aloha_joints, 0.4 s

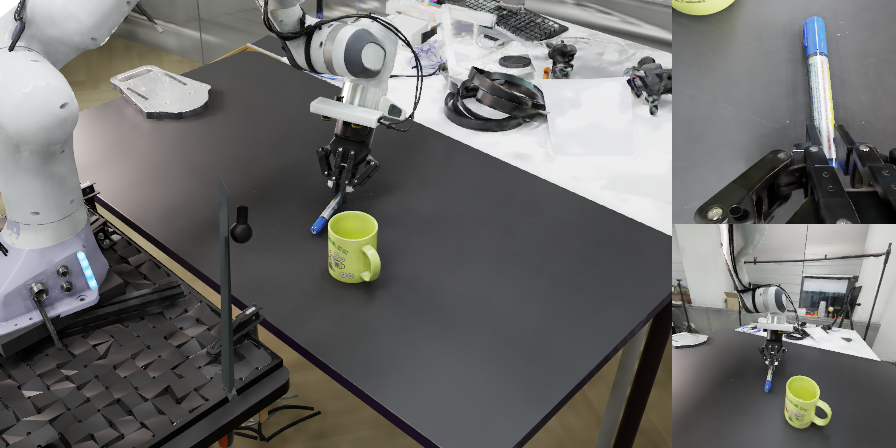R joints -8 51 5 -91 -16 112 -12, 539 -78 25, -50 -17 -85, -32 95 0, 17. Camera -383 -1014 907, 57 58 -59, 72 -70 0
[-0.132, 0.896, 0.084, -1.595, -0.284, 1.962, -0.213, 0.19]

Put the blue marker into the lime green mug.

[-0.410, 0.353, 0.221, -2.162, -0.132, 2.344, -0.595, 0.00]
